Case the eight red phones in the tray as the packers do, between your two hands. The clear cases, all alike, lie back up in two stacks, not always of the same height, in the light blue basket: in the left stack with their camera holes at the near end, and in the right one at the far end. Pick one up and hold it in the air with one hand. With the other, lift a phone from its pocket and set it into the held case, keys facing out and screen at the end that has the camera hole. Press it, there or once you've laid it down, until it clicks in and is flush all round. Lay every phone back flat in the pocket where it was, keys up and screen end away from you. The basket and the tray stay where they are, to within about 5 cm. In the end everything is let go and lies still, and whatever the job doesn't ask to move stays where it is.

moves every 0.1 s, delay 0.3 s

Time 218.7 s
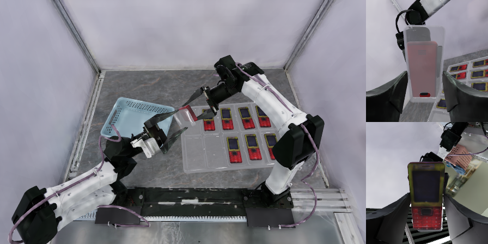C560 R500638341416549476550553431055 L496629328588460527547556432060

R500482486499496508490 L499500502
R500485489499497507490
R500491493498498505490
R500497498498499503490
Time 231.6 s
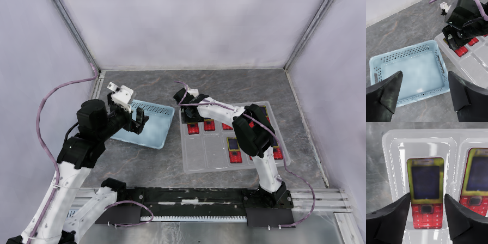C560 R507707373500587548600497506056 L456641346545536582586508449080

R491500493501501505490
R493507491499501504490
R496515489498501503490
R495515489497501503490
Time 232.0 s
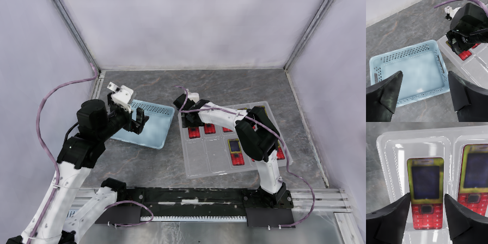C560 R507708369500586550600496506056 L456641346545536582586508449080

R495514489497501502490
R495504489496501502490
R495494489496501502490
R495482489496501502490
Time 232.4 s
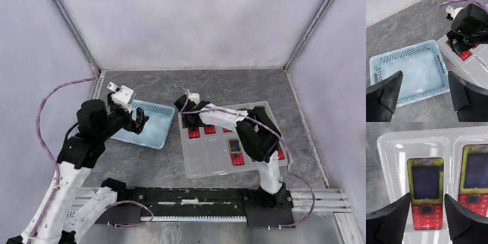C560 R507708369499585552600497506056 L456641346545536582586508449080

R495471489496501502490
R505455483498501502490
R514442477501500503490
R529433470506500504514
R541428464509500504507
